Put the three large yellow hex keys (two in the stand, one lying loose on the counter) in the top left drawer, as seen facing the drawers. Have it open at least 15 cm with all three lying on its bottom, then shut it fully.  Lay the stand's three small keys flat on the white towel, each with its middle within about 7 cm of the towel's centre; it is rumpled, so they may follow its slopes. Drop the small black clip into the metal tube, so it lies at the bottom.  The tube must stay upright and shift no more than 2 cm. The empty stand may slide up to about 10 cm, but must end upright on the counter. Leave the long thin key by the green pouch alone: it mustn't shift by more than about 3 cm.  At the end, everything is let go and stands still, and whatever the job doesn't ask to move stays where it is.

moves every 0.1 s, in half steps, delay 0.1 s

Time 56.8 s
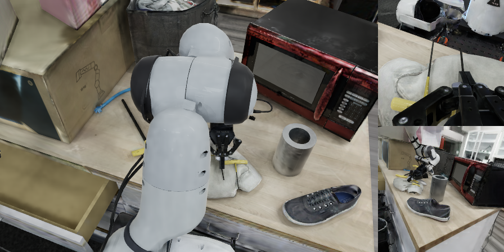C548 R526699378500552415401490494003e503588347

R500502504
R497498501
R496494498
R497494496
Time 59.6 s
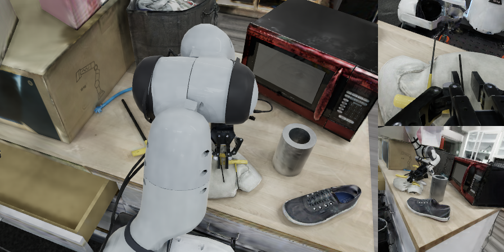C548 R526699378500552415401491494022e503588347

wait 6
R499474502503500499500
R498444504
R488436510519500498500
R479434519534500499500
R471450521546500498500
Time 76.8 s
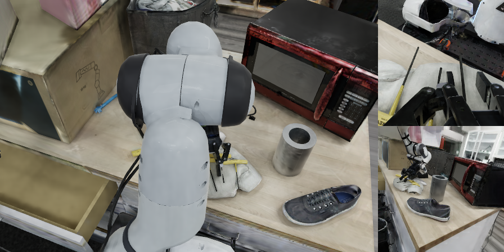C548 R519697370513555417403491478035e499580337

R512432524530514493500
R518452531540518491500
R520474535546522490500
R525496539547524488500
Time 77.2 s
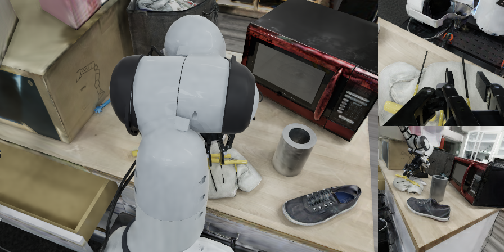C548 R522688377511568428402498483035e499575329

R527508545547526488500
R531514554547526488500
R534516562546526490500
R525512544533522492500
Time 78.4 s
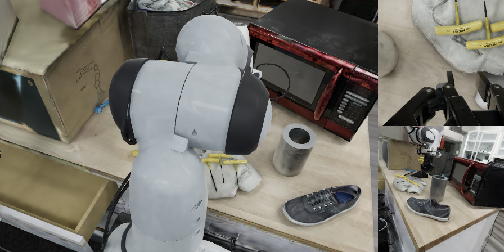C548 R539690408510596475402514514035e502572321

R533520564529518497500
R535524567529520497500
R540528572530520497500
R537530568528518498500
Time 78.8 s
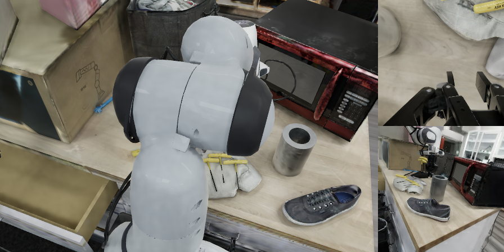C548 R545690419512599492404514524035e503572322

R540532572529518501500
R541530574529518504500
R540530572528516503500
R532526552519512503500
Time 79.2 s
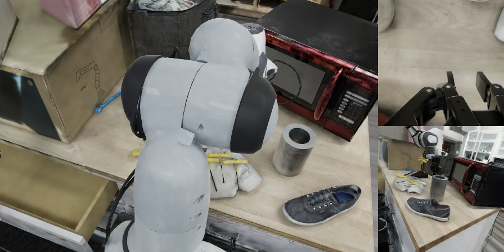C548 R552691430512599509406508534035e505574325

R526526547514510503500
R522524545513508505500
R521524542513508505500
R521524538512506504500
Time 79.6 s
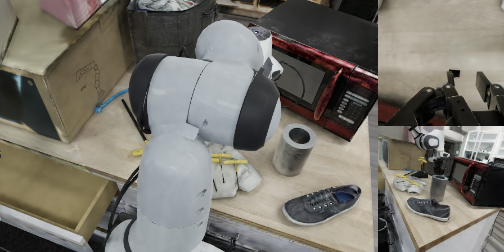C548 R555692436512598517408504539035e507575327

R517524533508504502500
R514524530505502503500
R511522528505502503500
R511522526505500503500
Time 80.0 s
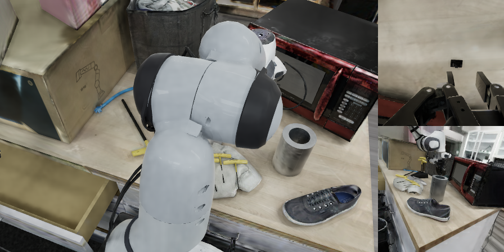C548 R557693439512597521409502541035e508576329

R510522525505500503500
R509524522
R505522516
R503522513
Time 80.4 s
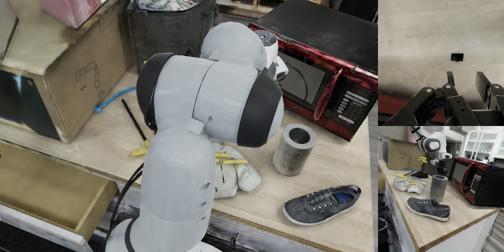C548 R558693441512596524409501542035e508577330

R500522509
R500520509
R500520509
R501518507
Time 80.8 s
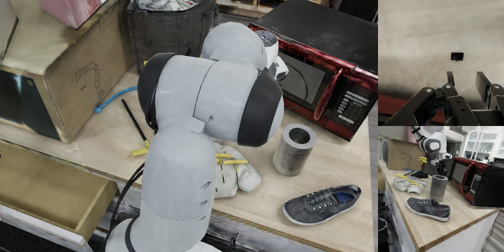C548 R558694442511597523409500542035e509578331

R502514505
R500506504
hold
hold
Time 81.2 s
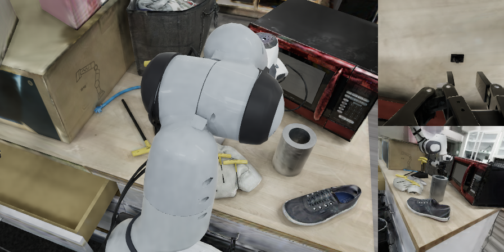C548 R559696443511597523409500541035e509579332

R499496497
R499498497
R498498495
R498498495
R498498495
R498498495
R498498495
R498498495
R498498495
R498498495
R498498495
R498498495
R498498495
R498500495
R498500495
R497500496
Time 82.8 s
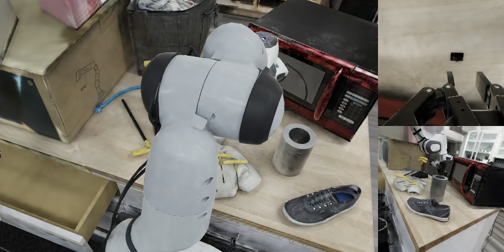C548 R559695442511597523409500541035e509579332

hold
hold
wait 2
R502528505502502501500
R503550508
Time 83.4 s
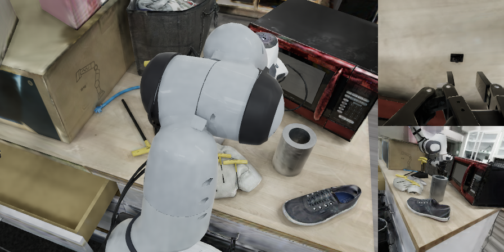C548 R558696442510597523409500542035e509579332

R505564512
R509570518
R510558521
R511550523
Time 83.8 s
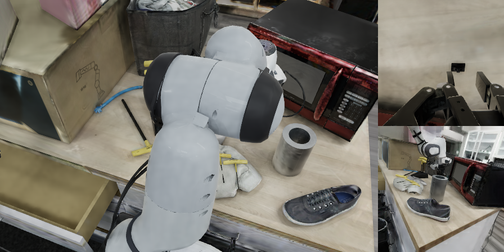C548 R558704441510597522409500542035e510581335

R512542524
R511536526503502499500
R511532526
R512530529
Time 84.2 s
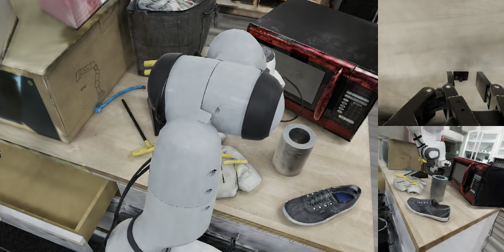C548 R558708441510597522410500543035e511582337

R513530531
R513530531
R513530531
R511524530
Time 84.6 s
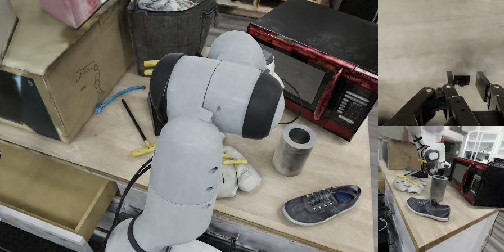C548 R558710441510597522410500543035e512583338

R511518530
R512514529
R511512528
R511512528
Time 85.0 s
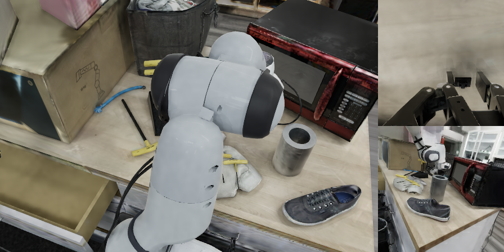C548 R559711442510597522410500543035e512584340

R511512528
R509512522
R507510517
R504506509
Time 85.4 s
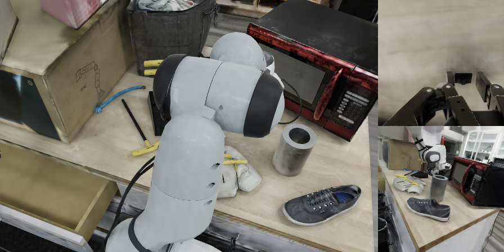C548 R560712445511597523410500543035e513586341

R500500504
hold
R497498496
R497498496
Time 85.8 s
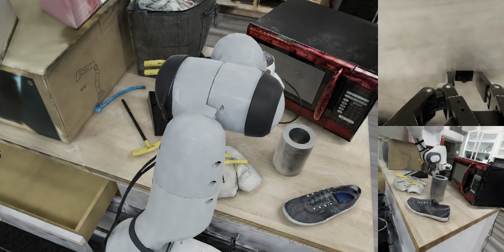C548 R560713446511597524410499543035e513586342

R497498496
R497498496
R498498495
R497498496
R498500495
R498498495
R498500495
R498500495
R498500495
R498500495
R498500495
R498500495
R498500495500500500465
R497500496500500500465
R497500496500500500467
R497500496498500499478
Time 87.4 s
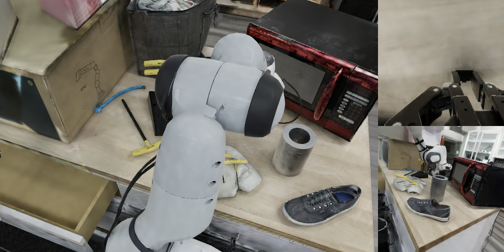C548 R560712445511597524410499543021e513586342

R496500498500500500479
R496500498498498499479
R496500498498498499479
hold
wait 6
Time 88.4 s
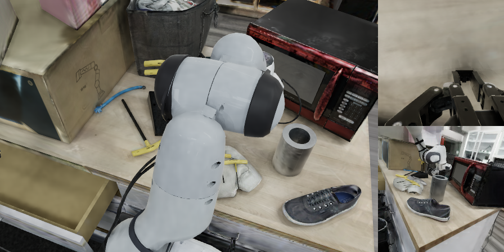C548 R560712445511597524410500543021e513586341

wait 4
R507454495
R510408489499500502490
R526372466498498508490
R539352446499496515490
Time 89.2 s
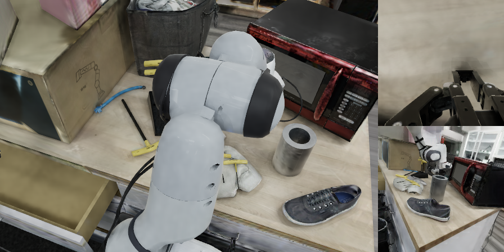C548 R561703442509598520410499543021e512582335

R550352427498494517490
R552360414498494517490
R547372412495496513490
R540378413493496510490
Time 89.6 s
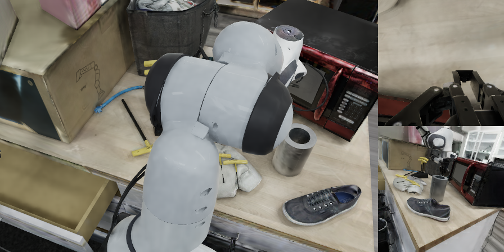C548 R568685429502599516410495543021e510575324

R536386411492498507490
R540388408491498504490
R543412410490498502490
R545434415491498500490
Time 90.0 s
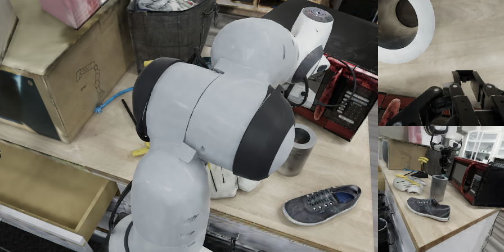C548 R573670413498600509411495545021e508571314

R546452422492498498490
R534470450495496497490
R532490449496496498490
R531502448496496498490
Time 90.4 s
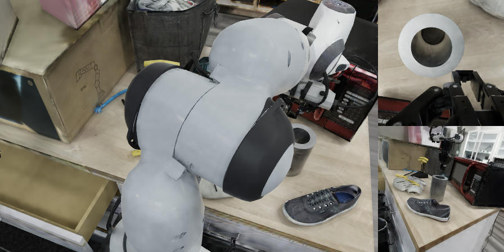C548 R578664402498600503411497546021e506569308

R533508445496498496490
R531508448
R521500468
R514506485504494497490
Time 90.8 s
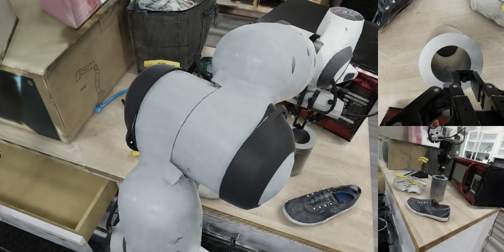C548 R581667393499600499412499547021e506569306

R511512496504494497490
R512518504504494497490
R514518507504496496490
R520518510507496495490
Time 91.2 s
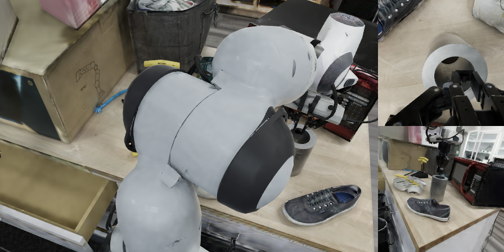C548 R580669391498600497412499547021e506568306

R521518513507496495490
R522518514507496495490
R524518514507496495490
R524512514507496495490
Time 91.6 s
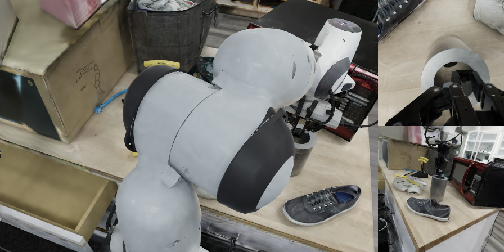C548 R580672390498600497412499547021e506568306

R525508517507496495490
R525504517507496495490
R527502518507496495490
R525502517507496495490
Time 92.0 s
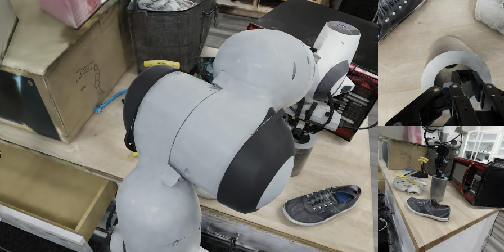C548 R580673390498600497412499547021e506568306

R525500517507496495490
R520502514504496496490
R512502513
R506500510
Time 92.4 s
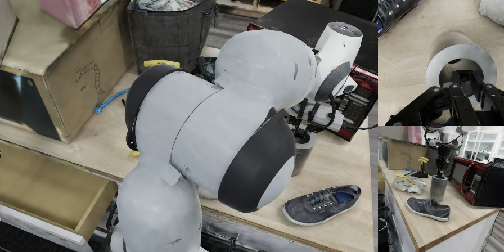C548 R583673391500600500411500546021e506569306

R503498508
R502496505
R503496504
R503496504
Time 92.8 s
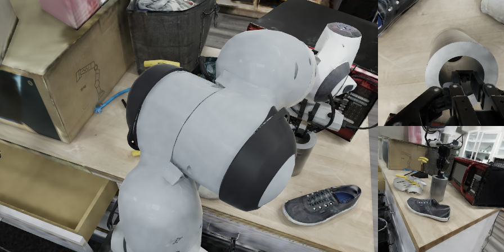C548 R583673392501600500411501545021e506569307

hold
hold
hold
hold
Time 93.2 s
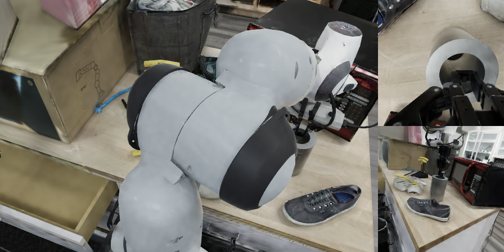C548 R583673392501600500411501545021e506569307

hold
R496500498
R496498498
R496498498
R496498498
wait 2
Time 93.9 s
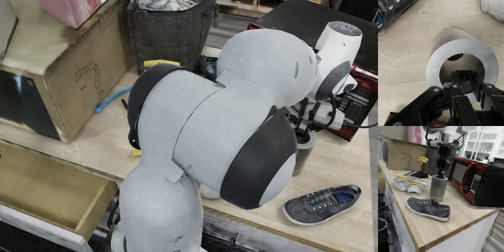C548 R583673392501600500411501545021e507569307

R498500499500500500514
R498500499502500501510
R498500499502500501510
hold
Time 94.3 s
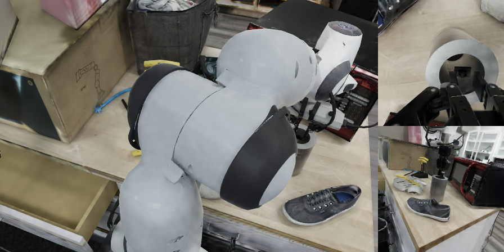C548 R583673392500600500411501545031e507569307

hold
hold
hold
hold
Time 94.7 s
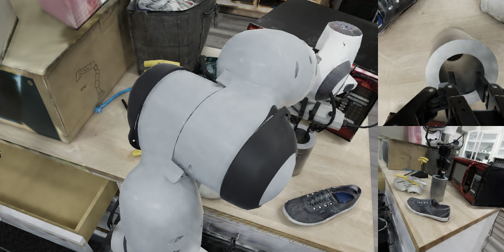C548 R583673392500600500411500545031e507569307

hold
hold
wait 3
R478468500501498498500
R456438502503494495500
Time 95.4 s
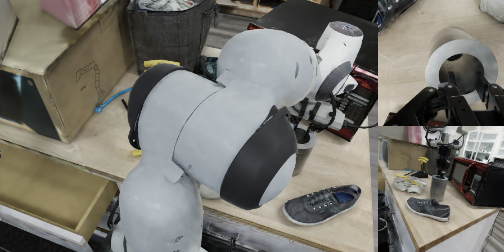C548 R583673392500600500411500545031e506568306

R427442503506490492500
R404458503507488490500
R392484497505488489500
R419500492503494490500
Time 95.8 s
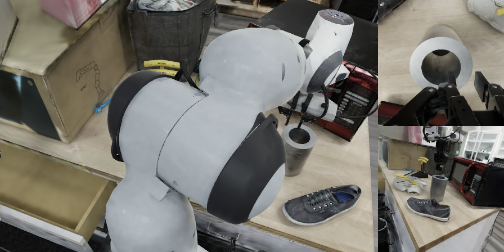C548 R572665395502600504408500539031e501567300

R423508492505494489500
R423512497507494486500
R412512500509492487500
R431508499506494488500
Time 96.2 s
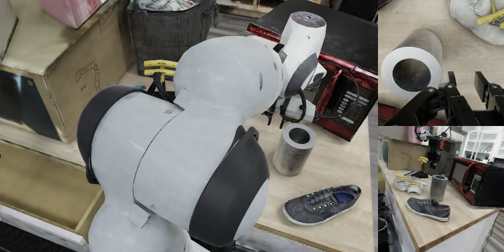C548 R560666395504600507406502534031e495566293

R428508500508492488500
R426510500510490489500
R415514504513488488500
R432512501511492492500
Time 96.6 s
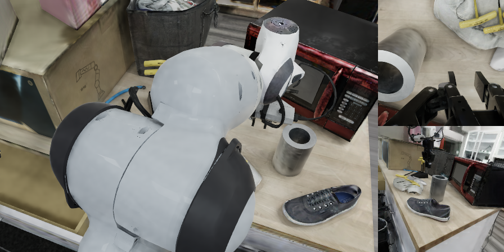C548 R549668396507599512404504528031e491566288

R428514501513490493500
R424516504514488494500
R411520508515484497500
R427516508513486497500
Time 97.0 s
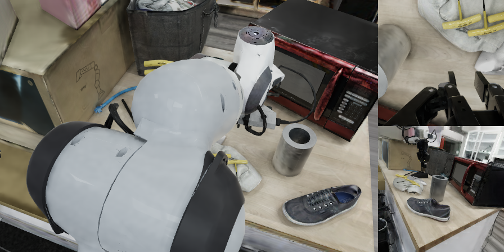C548 R538671397508598517402505521031e488567283

R427516508514484498500
R423518510516480499500
R413524512518476500500
R431518508513482500500
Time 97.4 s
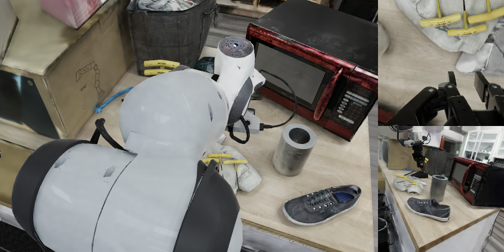C548 R527674399506597524401504512031e487567279

R428520509515482501500
R425520511515478501500
R412524514518474500500
R430518509513480500500
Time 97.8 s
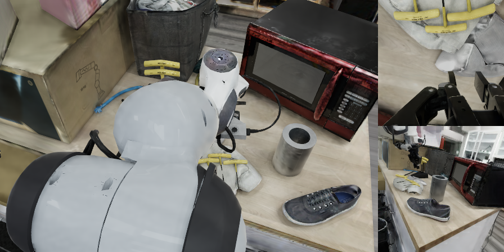C548 R515678401502595531400502501031e488568277

R427520510513480500500
R426520514514478503500
R412524518514474503500
R433520513513480502500
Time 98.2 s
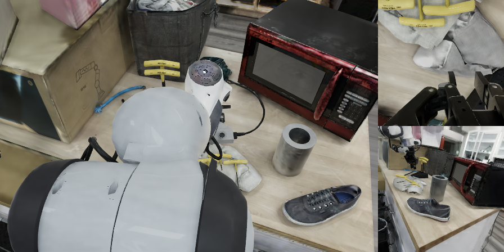C548 R505681402498593536400502491031e490568277

R433524518510482503500
R430528523508480502500
R418534530508476502500
R435528526506482501500
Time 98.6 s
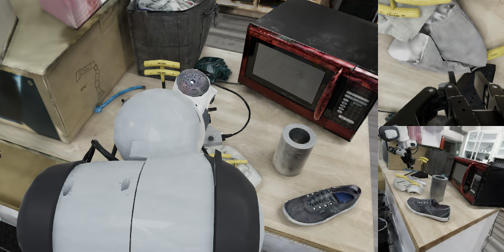C548 R493684405493591540402501480031e492567280

R435530527504482500500
R430530532502480501500
R418532537502478501500
R436524537502484501500
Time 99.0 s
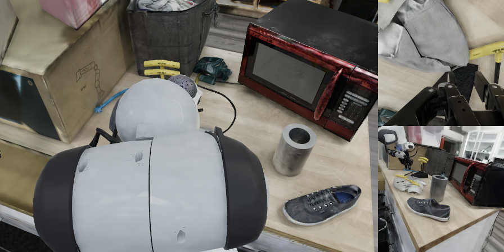C548 R484688406489591541404501471031e494566285

R434524543500484500500
R430524550498482499500
R424526553498480499500
R435522548498484499500
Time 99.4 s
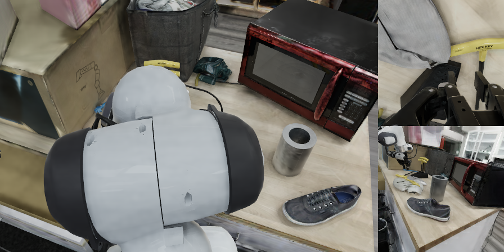C548 R474690409485591539407500463031e493566293

R442522547498486499500
R451520544498488499500
R454518542498490499500
R459516537498490499500
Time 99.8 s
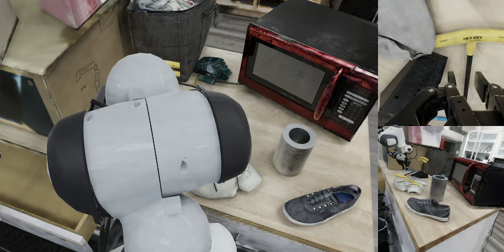C548 R467693413483591537410500457031e491567300

R463516533498492499500
R468514528498494499500
R469512525498494499500
R470510523498494499500
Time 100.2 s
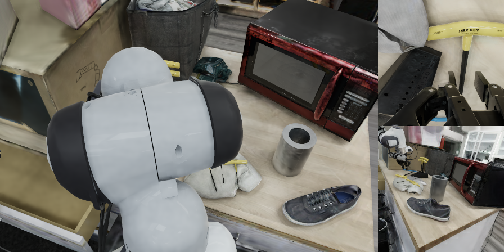C548 R463694416482592536411500454031e490567304

R470510523498494499500
R469510522498494499500
R473508518497494501500
R478508516
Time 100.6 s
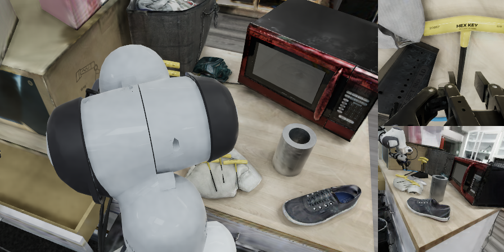C548 R461695417482592535412500453031e489567306

R482506513
R483506512
R484504510
R484504510
